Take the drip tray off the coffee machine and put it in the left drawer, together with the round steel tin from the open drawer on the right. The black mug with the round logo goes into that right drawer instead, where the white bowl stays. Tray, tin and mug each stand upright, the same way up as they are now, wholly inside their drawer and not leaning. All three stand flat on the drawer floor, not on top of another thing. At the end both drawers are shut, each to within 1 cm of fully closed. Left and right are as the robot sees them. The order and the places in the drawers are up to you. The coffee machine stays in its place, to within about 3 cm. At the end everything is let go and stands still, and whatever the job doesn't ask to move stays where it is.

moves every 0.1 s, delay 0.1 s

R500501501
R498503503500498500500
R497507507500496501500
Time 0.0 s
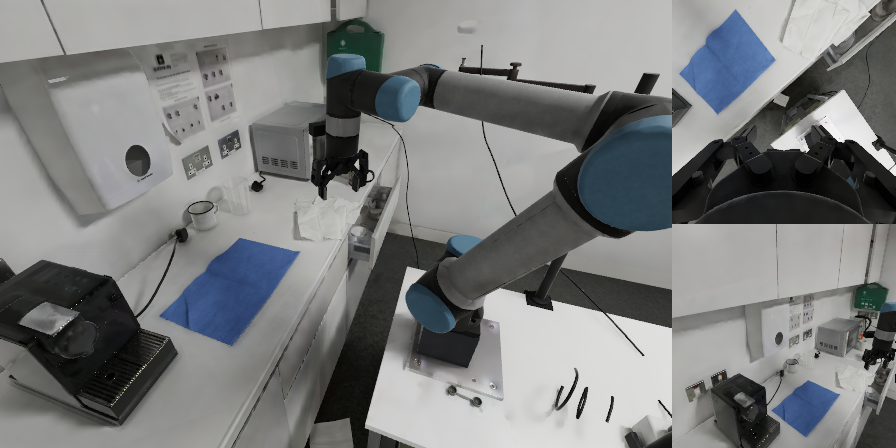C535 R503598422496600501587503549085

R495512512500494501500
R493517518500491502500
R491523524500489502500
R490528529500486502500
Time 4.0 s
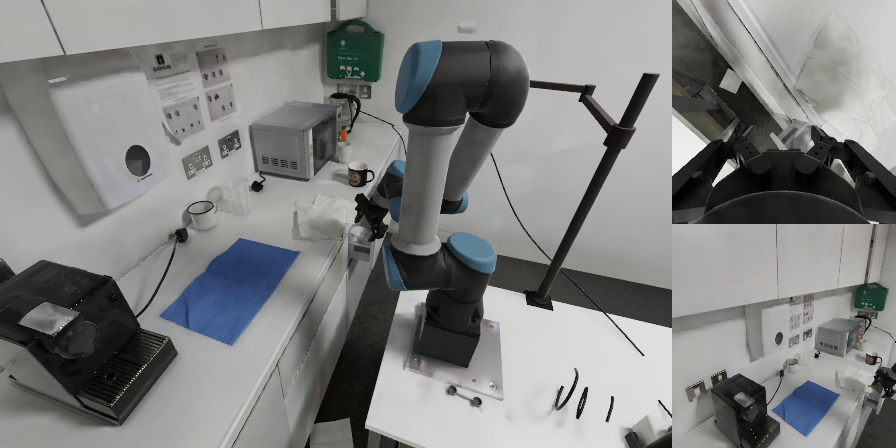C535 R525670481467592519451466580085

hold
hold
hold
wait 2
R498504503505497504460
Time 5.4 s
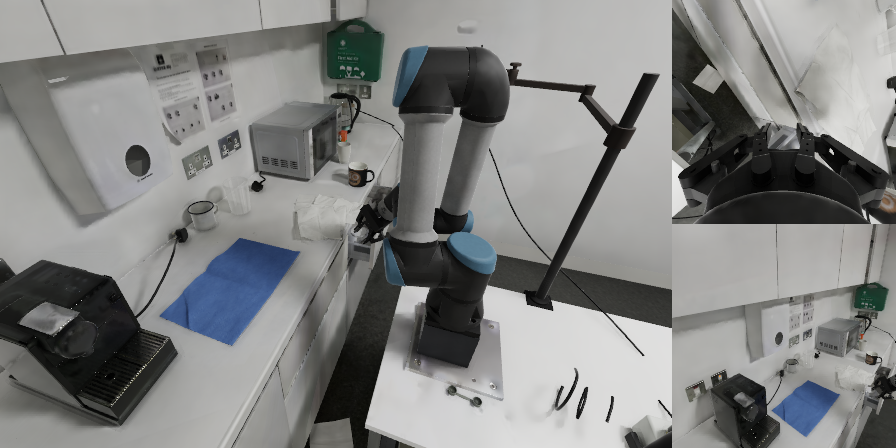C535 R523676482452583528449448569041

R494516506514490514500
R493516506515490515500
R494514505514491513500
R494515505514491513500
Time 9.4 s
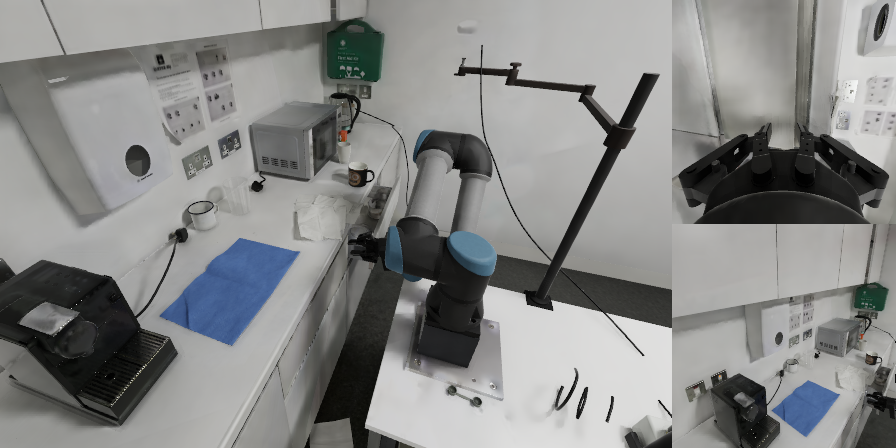C535 R515694489409526534475403509040

R483500508
R484500506
R485501505
R489505503
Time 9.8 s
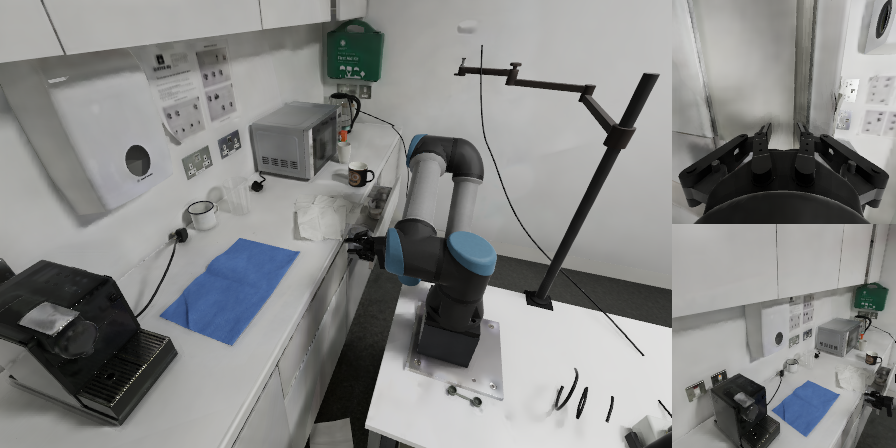C535 R512694491410526534476403509040

R492508501
R495508500
R498506499
R500504499
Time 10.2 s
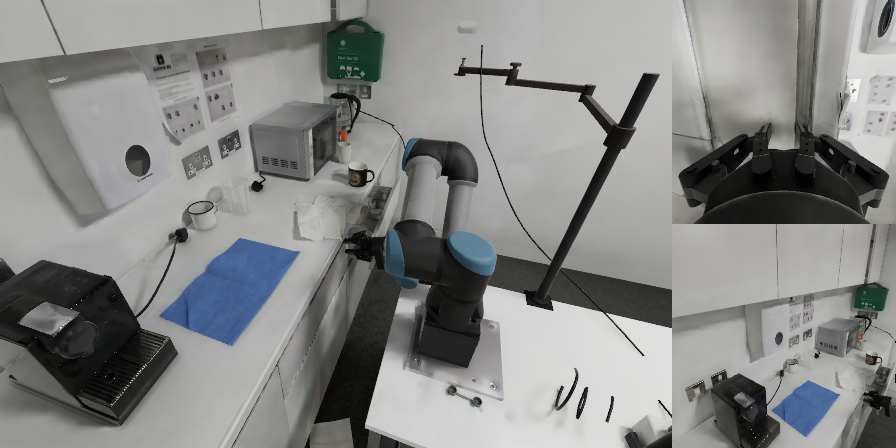C535 R510695492409526534476403509040

R502502498
R507501496498499495500
R512501494496500491500
R517500493495500487500
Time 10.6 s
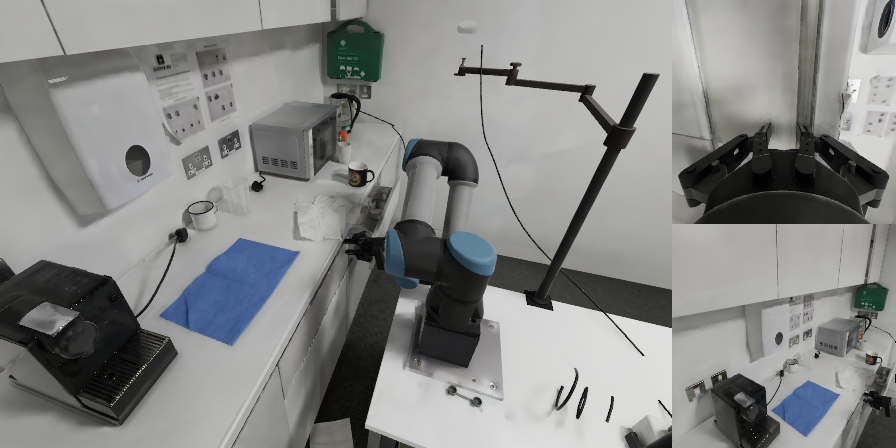C535 R511696492410526534475404508040

R520500492494500486500
R522500491494500485500
R523500490494500485500
R519500492496500488500
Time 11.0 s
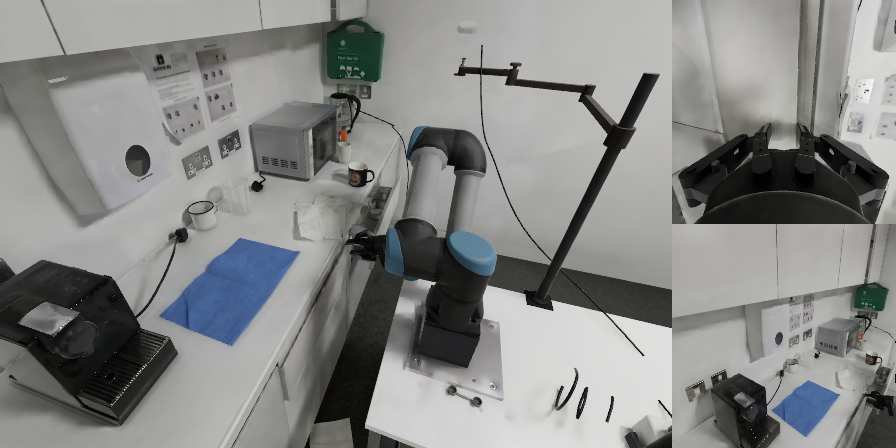C535 R514695490412535532467406512040

R519500492497500492500
R520501492498500495500
R521501491498500497500
R523501491
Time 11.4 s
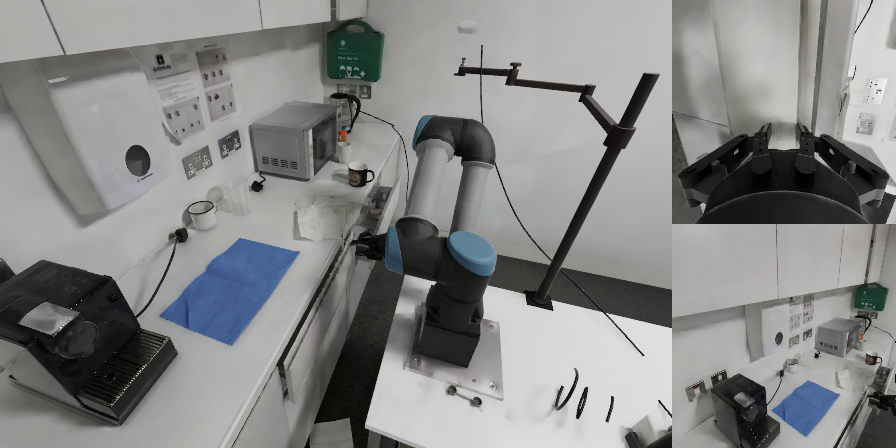C535 R519695488416544531459410515040

R524501491
R524501490
R524501490
R525501490
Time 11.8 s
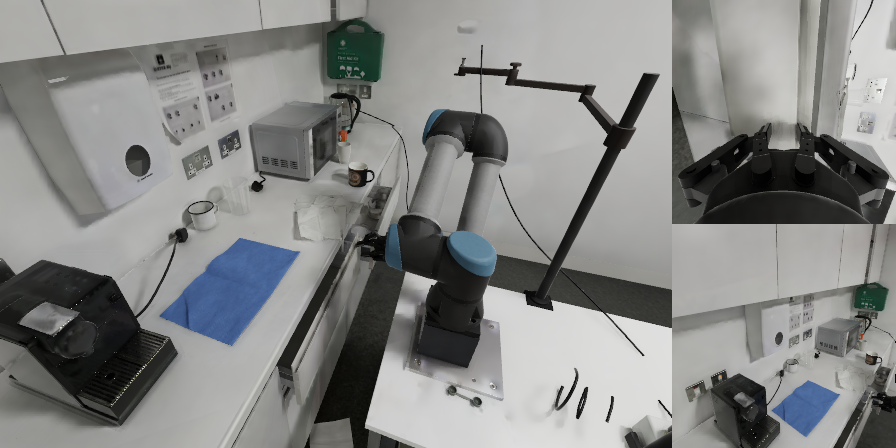C535 R525695486416545531458410516040

R521501492
R521501492
R521501492
R522501491
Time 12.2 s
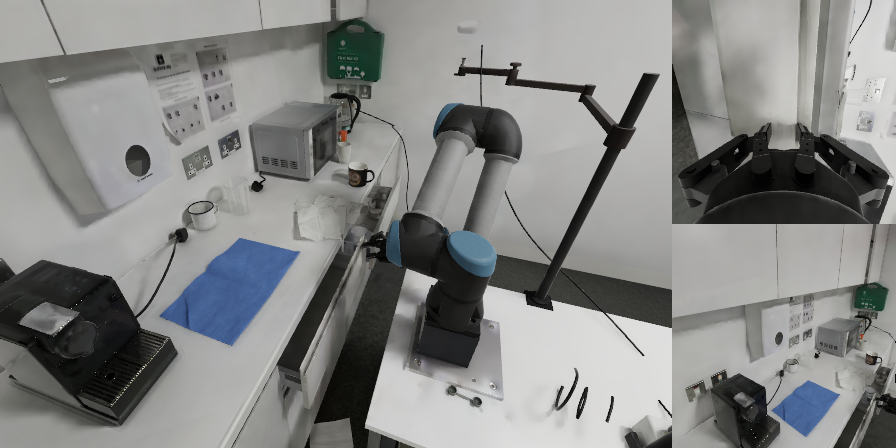C535 R530695484416545531458411516040

R523501491
R524501491
R525501490
R525500490
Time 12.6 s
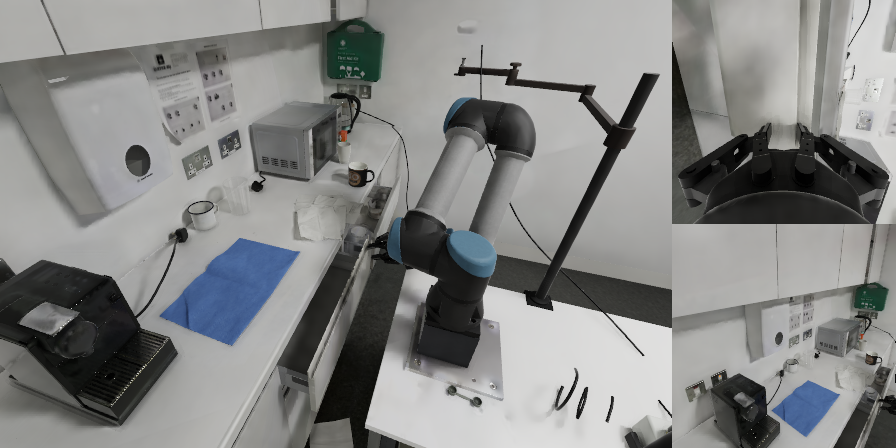C535 R535695483416545531458411516040

R525500490
R521500492
R521500492
R521500492
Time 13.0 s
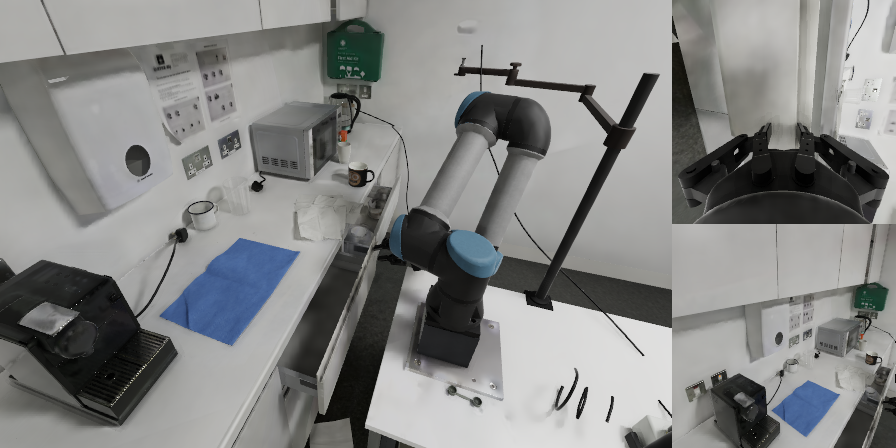C535 R541695480416545531458411516040

R522500491
R523500491
R524500491
R524500491
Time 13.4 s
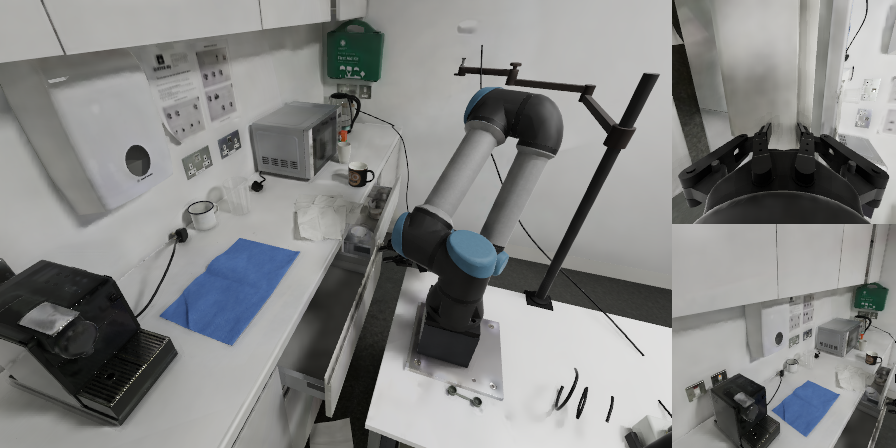C535 R546695479416545531458411516040

R525500491
R525500491
R521500492
R520500492
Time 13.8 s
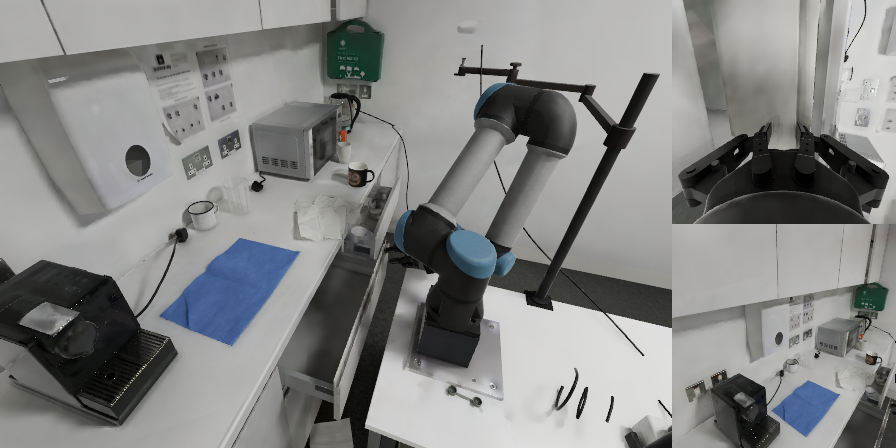C535 R551695477416545531458411516040

R521500492
R522500492
R523500491
R524500491
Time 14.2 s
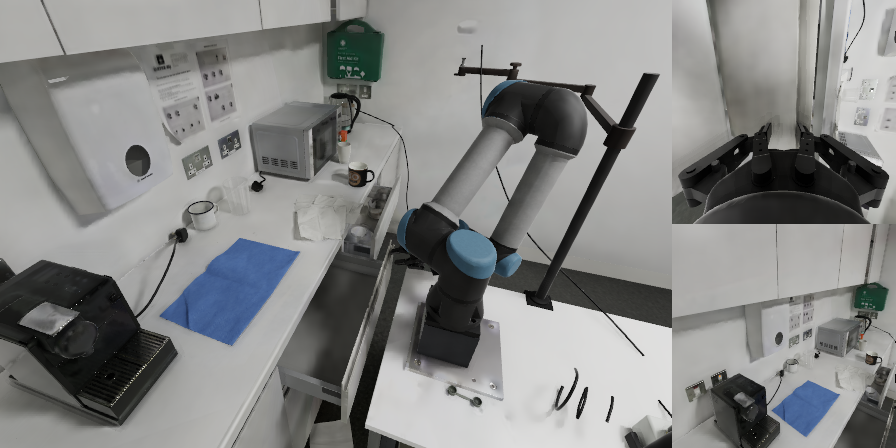C535 R556695475416545531458411516040

R524500491
R524500491
R524500491
R520500492
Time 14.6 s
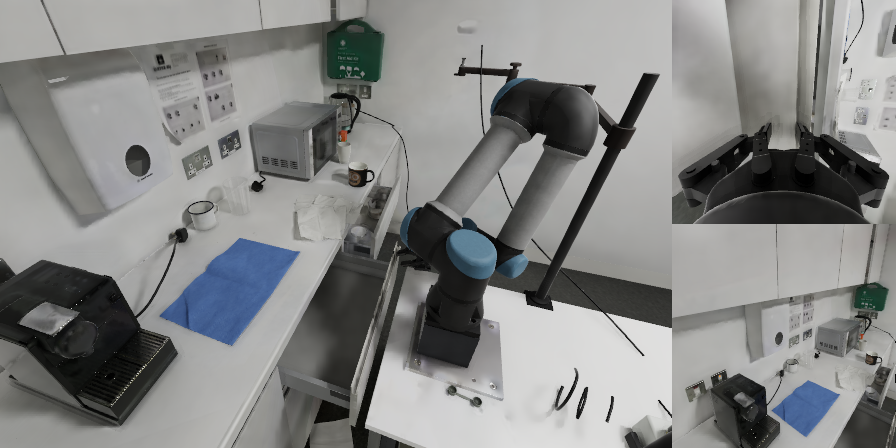C535 R562695473416545531458411516040

R516498494
R511495496
R510489496
R510483496
